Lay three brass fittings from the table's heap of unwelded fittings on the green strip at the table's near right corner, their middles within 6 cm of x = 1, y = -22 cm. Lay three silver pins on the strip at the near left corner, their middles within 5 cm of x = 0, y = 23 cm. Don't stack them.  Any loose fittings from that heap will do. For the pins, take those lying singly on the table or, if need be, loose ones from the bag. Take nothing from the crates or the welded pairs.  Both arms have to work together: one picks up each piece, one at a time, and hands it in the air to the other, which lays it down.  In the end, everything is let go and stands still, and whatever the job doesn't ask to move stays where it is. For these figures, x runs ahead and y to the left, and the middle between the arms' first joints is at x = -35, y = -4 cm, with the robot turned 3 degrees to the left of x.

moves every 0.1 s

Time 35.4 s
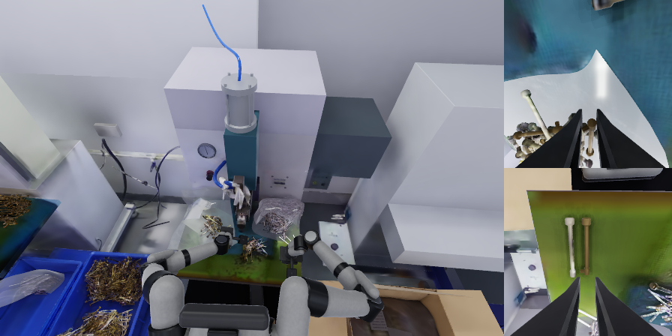C547 R540789367500600500400500509016e583706303 L464799404496593537486537408014e413715330

L500500500500500500494
L500500500500500500494
L498498500
L497495501
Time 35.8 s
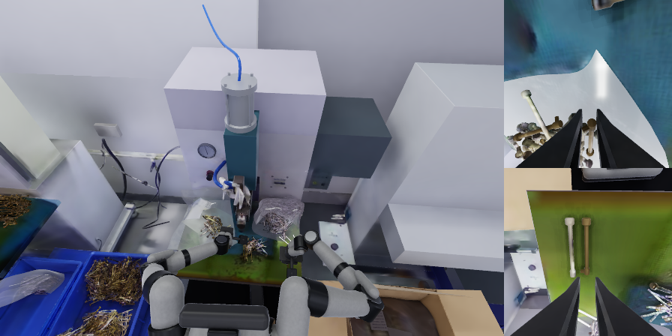C547 R540789367500600500400500509016e583706303 L464799404496593538486537408014e412714330

L498485497
L497477491
L499468490500504499490
L499466489501508499490
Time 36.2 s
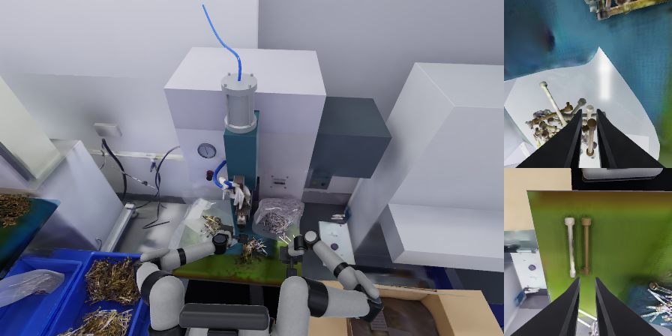C547 R540789367500600500400500509016e583706303 L465789402500592540483539410014e408709329

L497474492501506500490
L501480490501510500490
L507482484501515499490
L508487481503517498490
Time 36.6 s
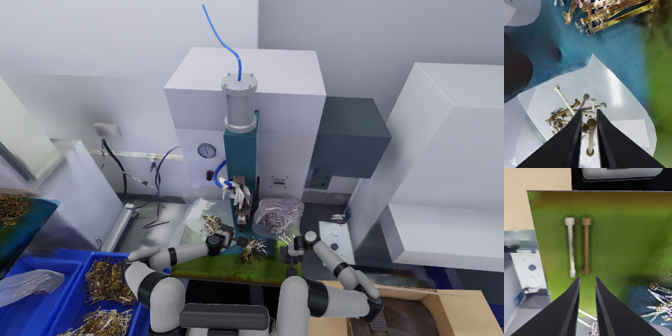C547 R540789367500600500400500509016e583706303 L468781397510590541468542415014e401702327

L507493484505517498490
R496492499500500502500 L508499481504517498490
R491484499500500505500 L510498481504517498490
R485475501500500508509 L510496484505516498490
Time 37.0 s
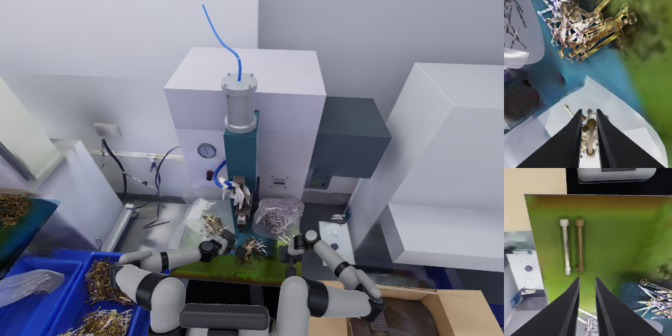C547 R538786366497600500400497508016e584705302 L473780390523587543452548427014e397699323

R481471502501500511509 L509497484504515499490
R485478503502500508500 L505498489502510500490
R483483503502501510500 L507497489503511499490
R475484502501501514500 L511496485505515498490
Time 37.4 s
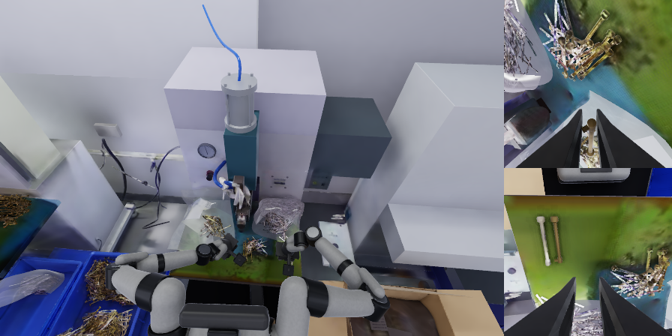C547 R530776367481598502402481508024e585701302 L478779384535584542439554442014e395696321

R470485501501500516500 L512498480504517498490
R470492499500500516500 L511498481504517498490
R469494498500501517500 L510496484505517498490
R467493498501500517500 L510497483505517498490
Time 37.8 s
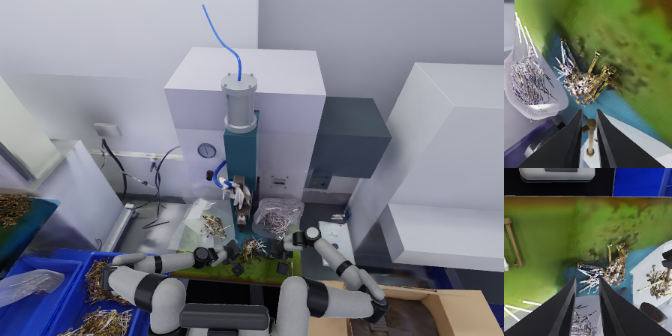C547 R518771367461592503408461508024e585704301 L484778375549580536429560463014e393694320

R467493499501500517500 L510498483504517498490
R469493500501500517500 L510499482504517498490
R472493500501501515500 L510498483505517499490
R475495499501500513500 L510499484504515499490
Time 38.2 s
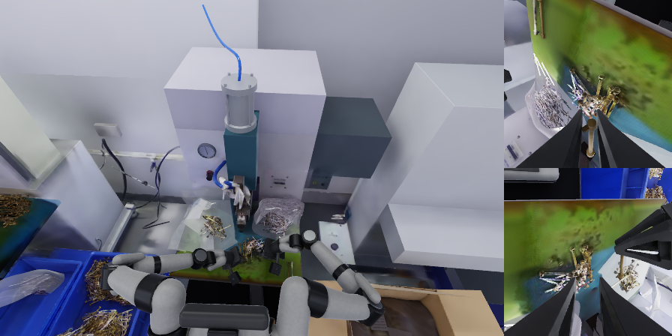C547 R506768367441581505419441507024e584709300 L488778367559576527425564485014e393693320

R483497501501500509500 L507498490503510499490
R488501501501500506500 L508498491502509499490
R490504501501500504500 L507499490502510499490
R490505501500500504500 L507498491502509499490
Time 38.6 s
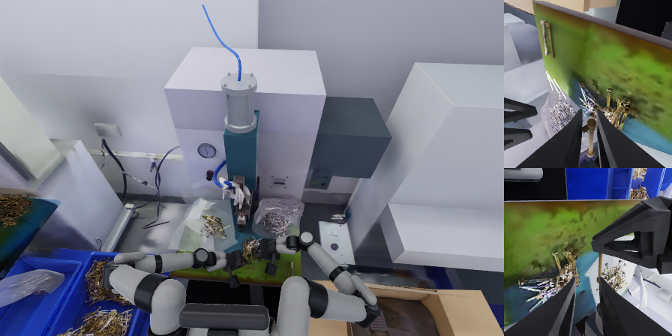C547 R500767367435576505424435506024e582713300 L491777363564574521425566497014e394693321

R492504501500500503500 L505499493502506499490
R495506501 L503499495502505499490
R496507500 L502500496501504500490
R497508500 L502500497
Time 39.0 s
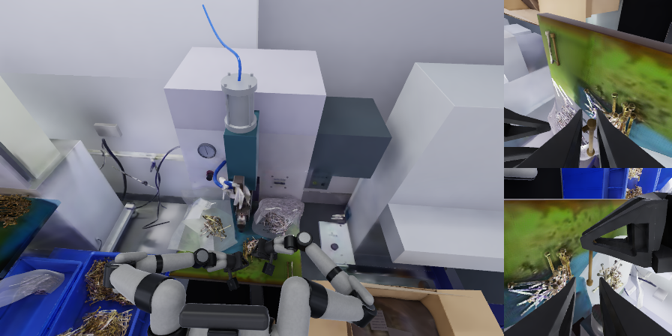C547 R498768368434575506426433505024e581716301 L492777361566573518426567503014e395693321

R497509500 L502499497501503500490
R497509500499501501500 L502499496501504500490
R497508500 L502499497501503500490
R500508500
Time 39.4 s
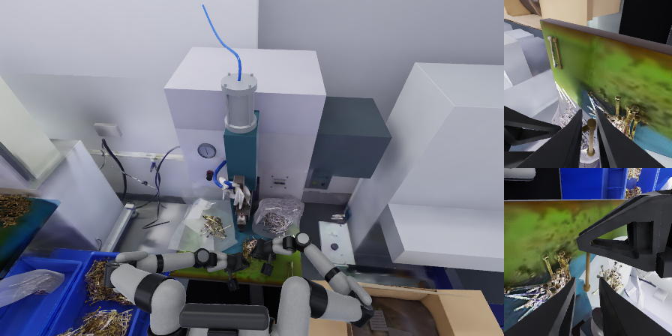C547 R497769368433574505426433506024e580717301 L493777360567572517426567506014e395693321

R500505500
R501505500
R501505500
R501505500
R500503500
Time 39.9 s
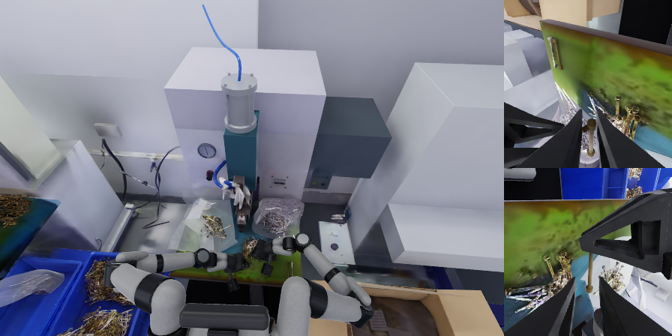C547 R497770368433574506426433507024e579718301 L493777360567572517426567506014e395693321

hold
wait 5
R494504500499501500500
R488508500498502500500
R488510499
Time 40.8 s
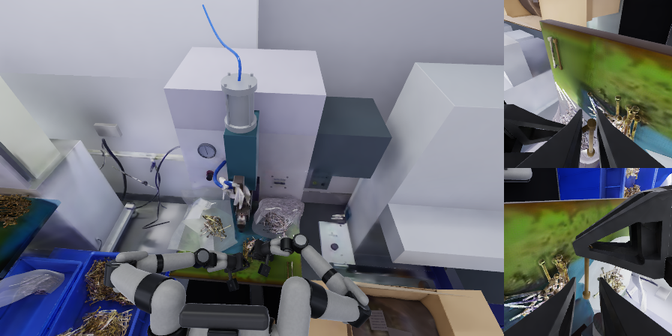C547 R493772368432573506427432509024e578720302 L493777360567572517426567506014e395693321

R491510500499501499500
R493510501
R493510500
R497506500499500499482
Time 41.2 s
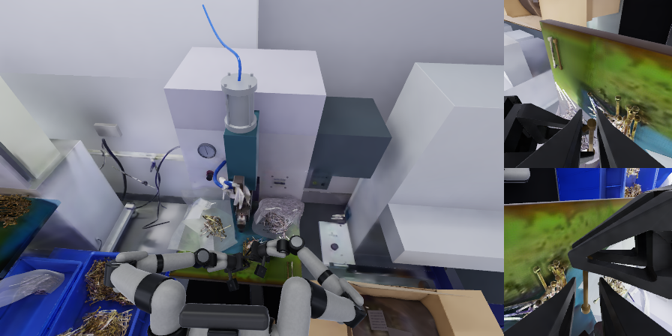C547 R490775368432573506427432510018e576723302 L493777360567572517426567506014e395693321

R500502500499501499482
R501500500500500499494
hold
hold
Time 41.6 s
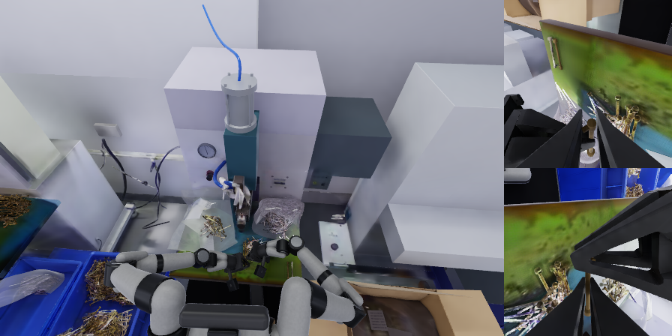C547 R490776368433574505427432510005e575723302 L493777360567572517426567506014e395693321

hold
L500500500500500500514
L500500500500500500509
L500500500500500500506
hold
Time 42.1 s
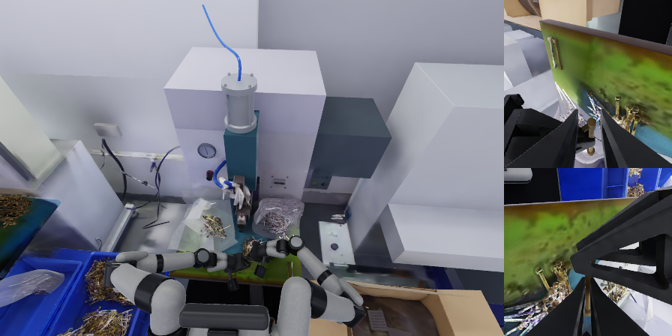C547 R491776368433574505426433510005e576723302 L493777360567572517426567506022e395693321

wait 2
R512500500500500499500 L497497499
R525500499500500498500 L495495499
R536502499500500490500 L491491499
R540504497500499484500 L485491499
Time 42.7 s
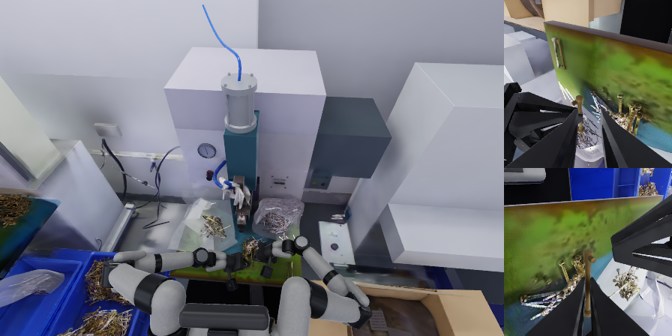C547 R501777367440580505421440511005e579718301 L492774360567572517426567508022e394691320

R538503497500498481500 L481490501498500501500
R535502498499498481500 L481489501497501500500
R534502498499499481500 L478490507497502500500
R535502500500499481500 L476491513496502501500
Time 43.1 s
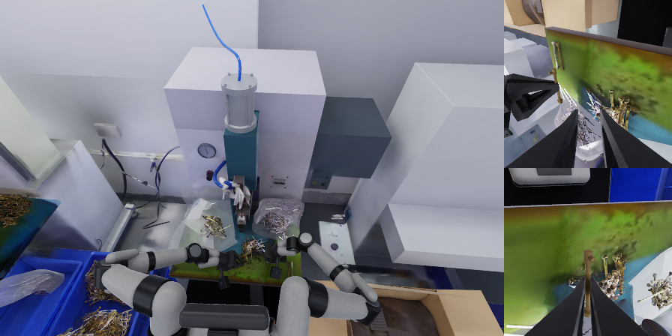C547 R515779365465594502407465510005e583709301 L485771360568573510426567508022e392686318

R535502499500499480500 L475493516496502501500
R534502499500499480500 L477493514496502500500
R533508499500499482500 L477493512495502500500
R533514499500499483500 L478493512496502500500
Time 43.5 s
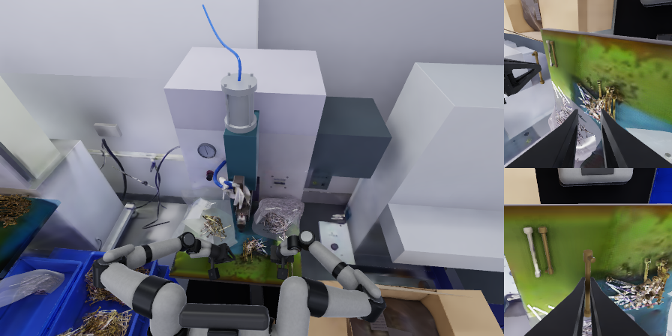C547 R528782364491600500401491509005e584705302 L475769365567574502426567507022e392683319

R523513499500500488500 L487494510
R514521501500500495500 L491495507498501500500
R510530502501500498500 L490495505497502500500
R507535498 L489495510498501500500
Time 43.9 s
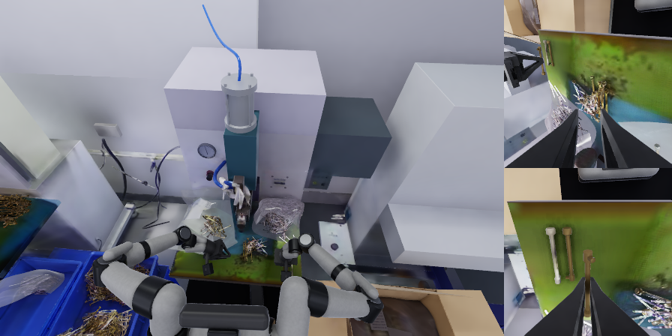C547 R535791364500600501400500509005e583708302 L470768367566575498425566507022e393682320

R502529496 L490494508498501499500
R502522500 L491495507498502499500
R501517501 L491496507
R501515499 L493496507499501500500
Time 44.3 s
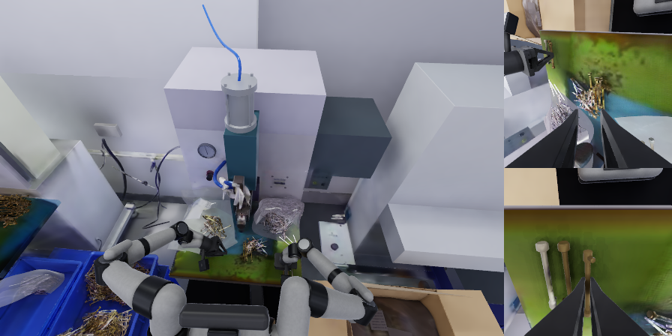C547 R535799364500600501400500509005e581713302 L467766369567574494426567506022e393682321

R500509499499499500512 L497497503
R501504500499499500512 L499498504
R501501501500499500507 L500498502
R502501500 L501498502
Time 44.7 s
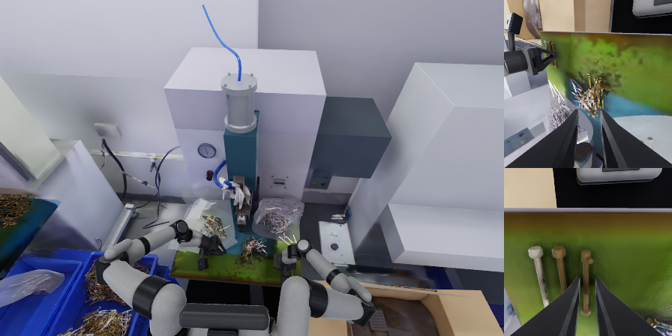C547 R534801364499600500400499509016e580715302 L466766370567574494426567506022e394682321

R503501500 L500498502
R503500501 L500498502
R502488501
R501476501
R502465504501500500506
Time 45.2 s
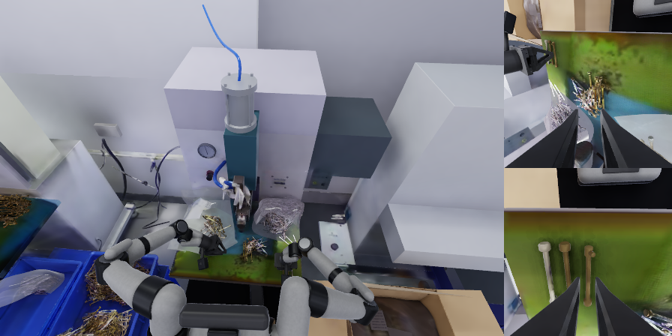C547 R535797363499600499400499508016e581713302 L466766370567574494426567506022e394682321

R503462507502499500506
R504466507
R508479518504496499500
R513490529507493500500
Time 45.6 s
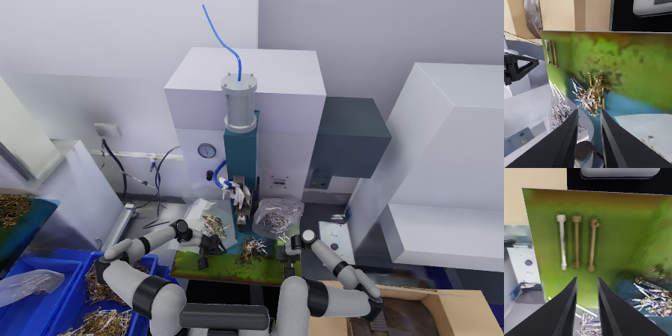C547 R538785369500600504400499504021e583705303 L466766370567574494426567506022e394682321

R515496535507492501500
R507497521504495501500
R504498522505495501500 Le497505498
R508499529506493502500 Le497505498
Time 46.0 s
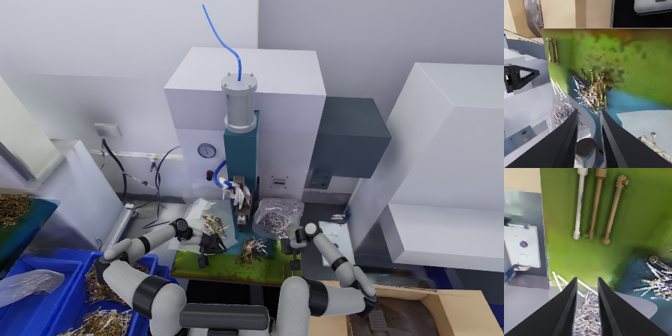C547 R543783380499599513400500494021e581709306 L467764372568574495427568507022e393683321

R514500535507493502500 L499504497
R505502519504495501500 L497506494
R502505517503495502500 L498502499
R507505524504493502500
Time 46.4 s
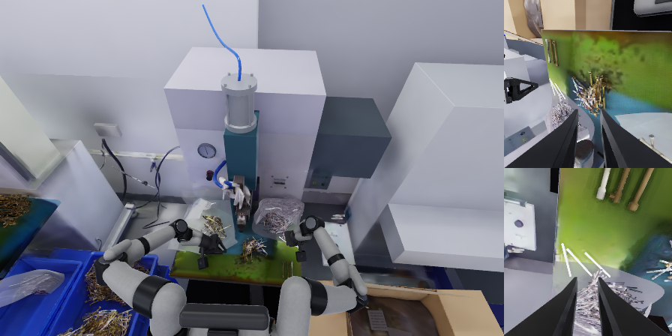C547 R549783392497598521401500486021e576714311 L466765371567574494426568506022e393683321

R513504530505494501500e489498515
R505508526503495502500e490488518
R504506527504497501500
R504504525504498501500
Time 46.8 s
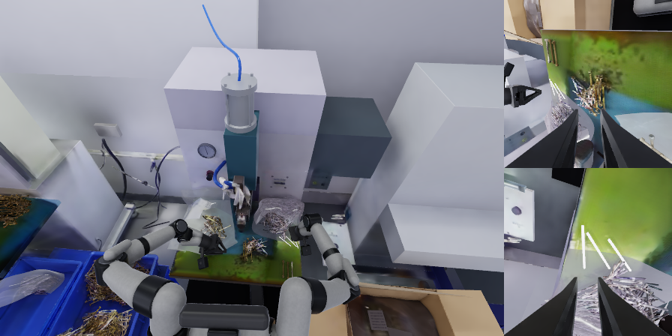C547 R554787401495597525402500480021e572713317 L466765371567574494426567506022e393683321

R498503513
R497506508e494486511
R498508509e492484513
R499504510
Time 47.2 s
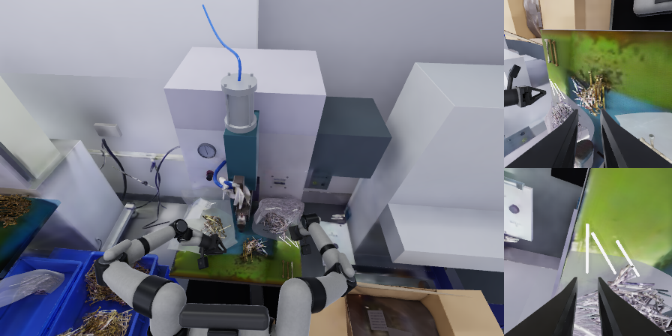C547 R555791404495597524402500480021e569709321 L466765371567574494426567506022e393683321

R498500510
R496503506
R497506503e494489508
R497505503e494486509
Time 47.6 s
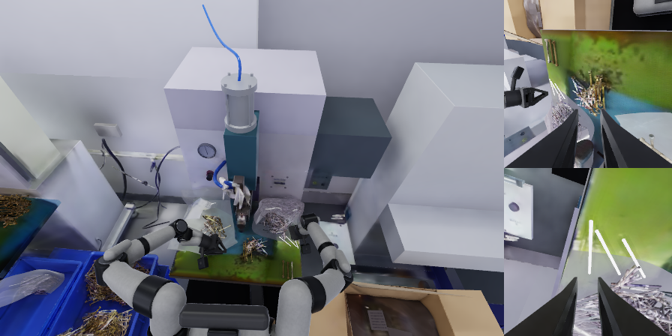C547 R555794405495597524402501479021e567707323 L466765371567574494426567506022e393683321

R497500505
R496498507
R495503503
R497504502e495494505
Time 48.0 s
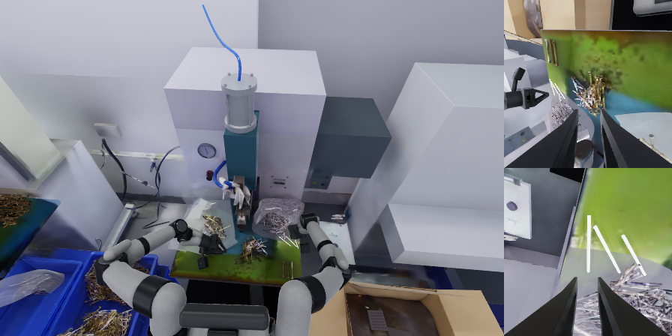C547 R554794406494597525402500479021e566706325 L466765371567574494426567506022e393683321

R498502501e496493504
R497497502
R497495505
R497497503
